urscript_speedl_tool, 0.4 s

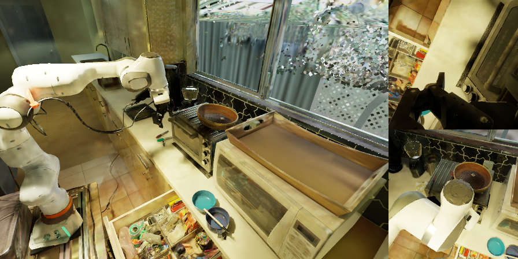R -140 469 839, 8 98 21, 47 -22 85, 88. Camera 822, 0 52 85, 100 0 0

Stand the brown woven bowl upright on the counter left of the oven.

speedl(in_tool([-0.060, 0.210, -0.067, -0.19, -0.28, 0.75]), a=5)
rq_move(0)
